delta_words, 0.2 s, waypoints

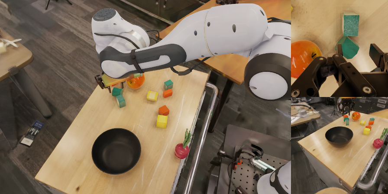R -121 741 598, 1 100 2, -91 1 -42, 51. Camera 817, 0 80 60, 100 0 0

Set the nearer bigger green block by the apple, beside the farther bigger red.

R right 14 up 5 near 21 tipnear 1 cw 2 close 1
